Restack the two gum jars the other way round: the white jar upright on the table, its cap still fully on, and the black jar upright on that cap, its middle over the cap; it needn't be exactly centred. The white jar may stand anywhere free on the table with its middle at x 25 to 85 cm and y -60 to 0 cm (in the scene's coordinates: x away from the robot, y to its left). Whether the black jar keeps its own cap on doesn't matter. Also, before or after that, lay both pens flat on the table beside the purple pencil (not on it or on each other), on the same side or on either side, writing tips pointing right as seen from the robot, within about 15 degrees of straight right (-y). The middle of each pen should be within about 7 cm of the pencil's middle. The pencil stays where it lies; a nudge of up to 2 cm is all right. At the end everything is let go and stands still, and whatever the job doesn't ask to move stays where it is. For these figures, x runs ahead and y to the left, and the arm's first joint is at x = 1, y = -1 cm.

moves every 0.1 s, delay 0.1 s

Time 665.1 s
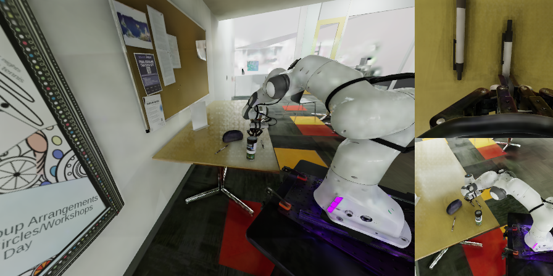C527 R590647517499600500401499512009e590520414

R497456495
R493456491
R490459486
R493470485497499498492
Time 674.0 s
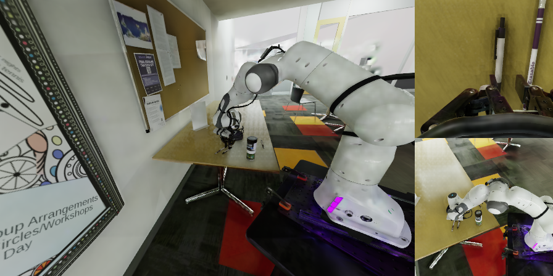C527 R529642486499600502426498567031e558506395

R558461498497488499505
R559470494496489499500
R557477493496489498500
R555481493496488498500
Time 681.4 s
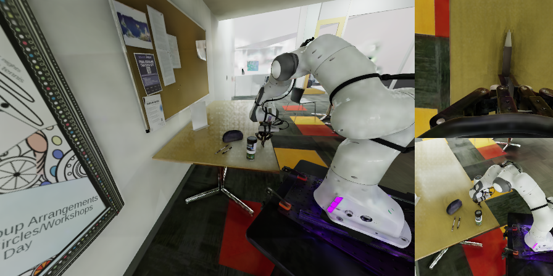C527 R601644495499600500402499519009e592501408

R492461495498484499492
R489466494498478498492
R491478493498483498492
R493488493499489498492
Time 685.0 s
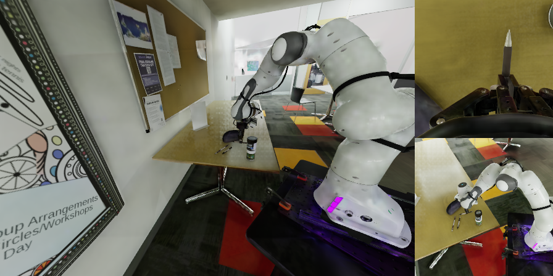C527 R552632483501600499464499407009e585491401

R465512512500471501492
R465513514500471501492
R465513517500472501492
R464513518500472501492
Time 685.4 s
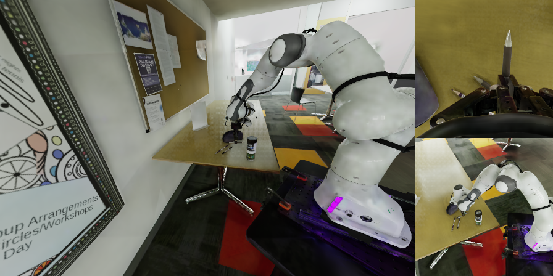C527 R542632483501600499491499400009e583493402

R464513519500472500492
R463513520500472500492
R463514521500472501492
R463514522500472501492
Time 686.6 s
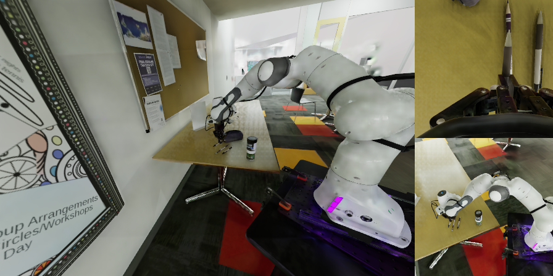C527 R513635491502600500566498425009e574512407

R490528513500493502492
R494525511500496501492
R495523509
R495521508
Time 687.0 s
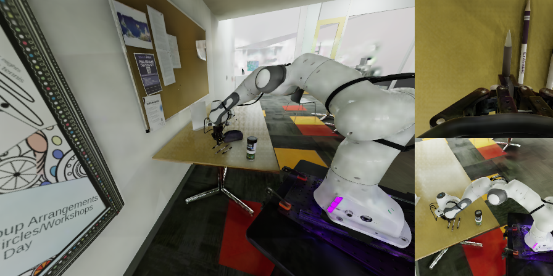C527 R510640493502600500571499429009e573519408

R496521507
R497521507
R497519506
R498516506
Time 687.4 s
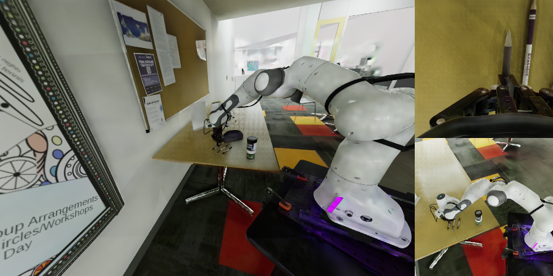C527 R510643493502600500571499430009e572521408

R498514506
R498512506
R498512506
R498512506
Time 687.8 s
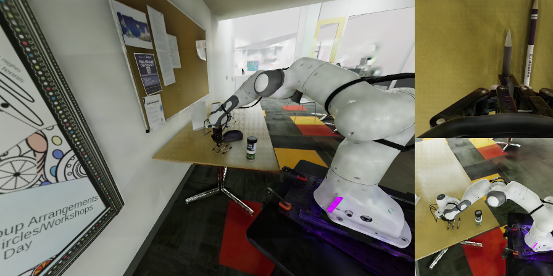C527 R510644493502600500571499430009e572523408

R498511506
R498507506
R498502505
R499498503
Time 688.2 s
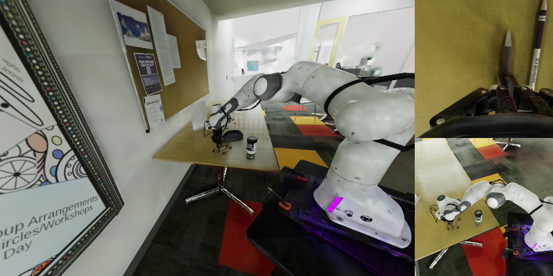C527 R510647494502600500572499431009e572526409

hold
hold
R500498499
R500498498
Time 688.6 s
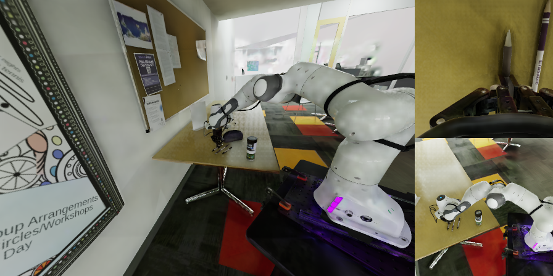C527 R509647495501600501572499431009e572527409

R500498498
R501499498
R501498499
R501498499
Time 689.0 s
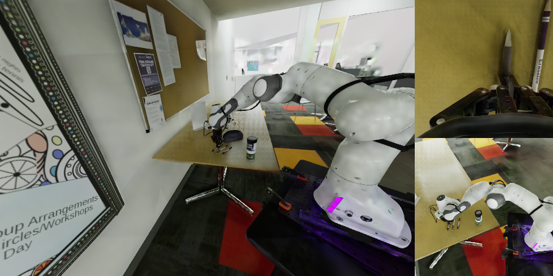C527 R509647495501600500572499431009e571527408

R501498499
R501498499
R501498499
R501498499
R501498499
R501499499
R501499499
R501499498
R501500498
R501500498499500500522
R501500498499500500522
R501500499500500500521
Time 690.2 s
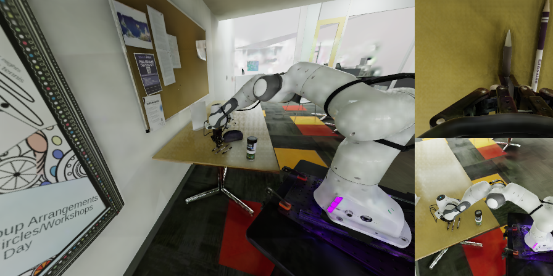C527 R509647495501600500572499431010e571527408

R500500500500500500519
R500500500500500500509
hold
hold
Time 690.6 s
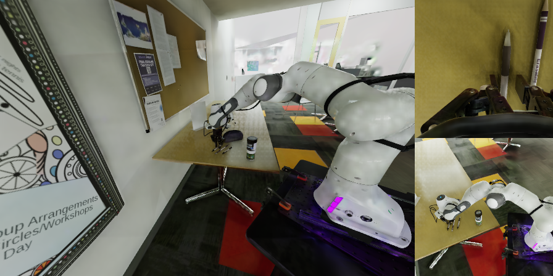C527 R509647494501600500572499431031e571526408

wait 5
R500489500
R500477500
R500458500500500501521
R501444499500500500521
R502438497499500500540
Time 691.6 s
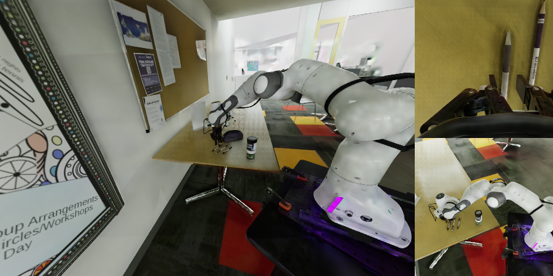C527 R509640496501600501572500431037e572522408

R503439494498500500533
R503448492498501501540
R502458492498501501531
R502475493498500501522
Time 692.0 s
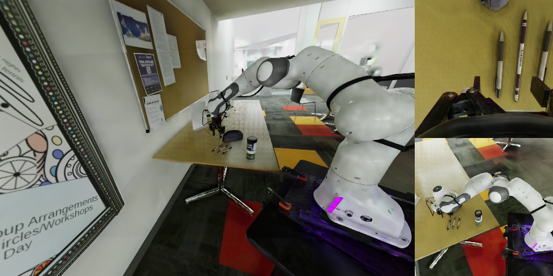C527 R509622496502600501572499431073e573511406

R501489493498500501513
R499498495499500502505
R498502496
R498501498
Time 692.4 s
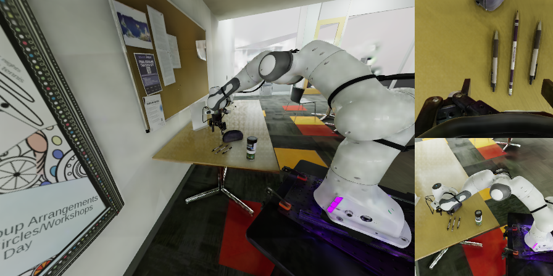C527 R510618495503600500572498431091e574506405

R497499499
R497498501
R497499502
R498500502
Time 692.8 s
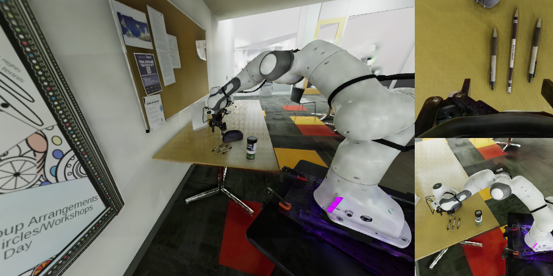C527 R510618494501600499572499431091e575506405

R498501501
hold
hold
hold
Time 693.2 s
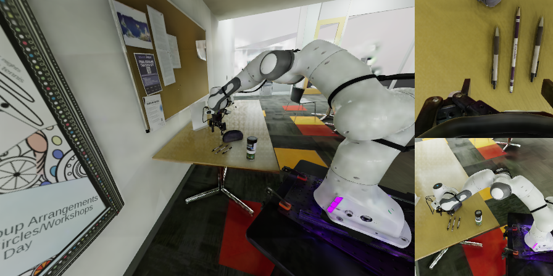C527 R509618494500600500572500431091e575506405

hold
hold
hold
hold
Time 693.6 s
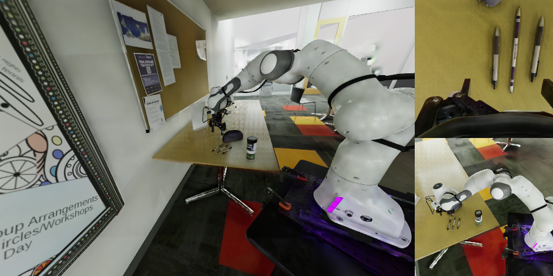C527 R509618494500600500572500431091e575506405

hold
hold
hold
hold
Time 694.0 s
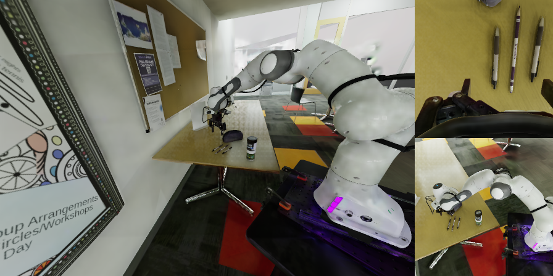C527 R509618494500600500572500431091e575506405

hold
hold
hold
hold
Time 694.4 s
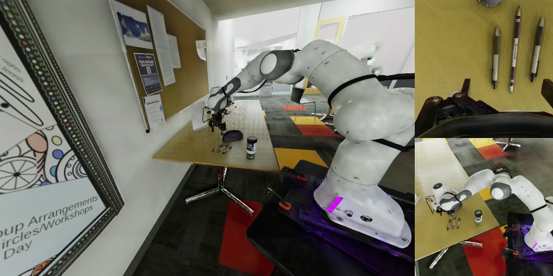C527 R509618494500600500572500431091e575506405

done
